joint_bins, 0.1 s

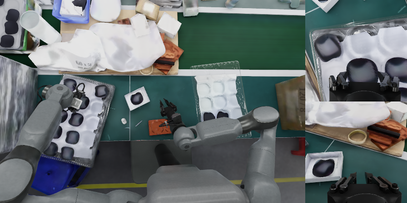R joints -1 60 -74 122 99 -1 77, 404 38 107, 64 23 -73, 33 -94 0, 23. L joints 106 36 -33 -90 -16 -15 43, 410 491 138, 0 0 -100, -91 42 0, 75. Camera 322 153 1128, 8 -6 -100, -5 -100 5

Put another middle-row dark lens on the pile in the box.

128 128 128 128 128 128 128 66 130 132 125 123 130 129 126 179
